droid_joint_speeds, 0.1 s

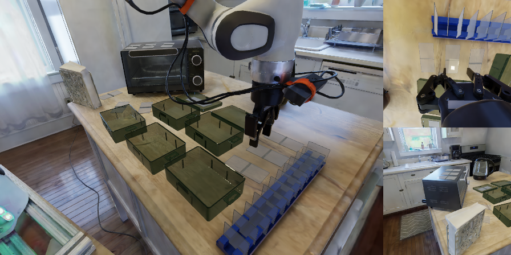R joints -24 39 -23 -96 16 132 -129, 485 -480 51, -2 -3 -100, -97 23 1, 67. Camera 9 -560 384, 71 45 -54, 52 -85 -4

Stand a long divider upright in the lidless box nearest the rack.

[0.01, 0.01, -0.01, 0.00, -0.01, 0.00, 0.03, 0.23]
